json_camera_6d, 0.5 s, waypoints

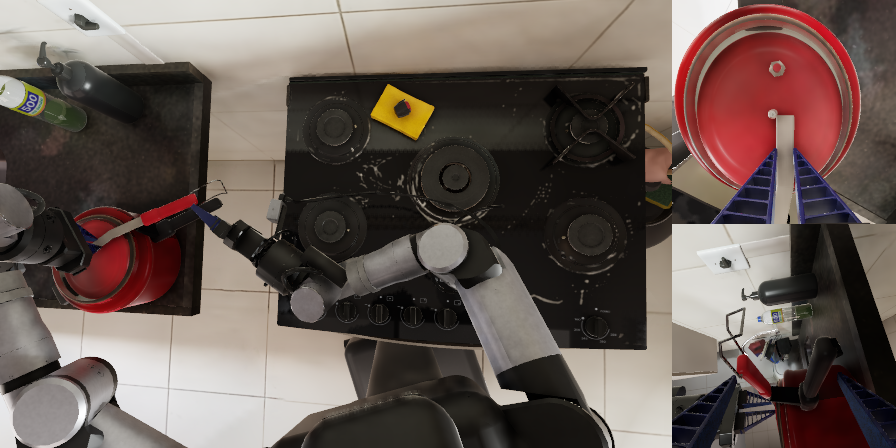R -261 -22 819, -78 -60 19, 10 19 98, 103. L -477 40 795, -5 16 99, -53 -84 11, 18. Camera 896, -15 -7 -99
{"right": {"position": [-0.261, -0.022, 0.819], "rotation": [0.622, -0.778, 0.088, 0.098, 0.189, 0.977], "gripper": 0.103}, "left": {"position": [-0.477, 0.040, 0.795], "rotation": [-0.846, 0.517, -0.129, -0.530, -0.841, 0.108], "gripper": 0.018}}

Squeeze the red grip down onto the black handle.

{"right": {"position": [-0.269, -0.028, 0.819], "rotation": [0.623, -0.777, 0.091, 0.096, 0.192, 0.977], "gripper": 0.103}, "left": {"position": [-0.476, 0.040, 0.796], "rotation": [-0.845, 0.519, -0.128, -0.532, -0.839, 0.111], "gripper": 0.000}}
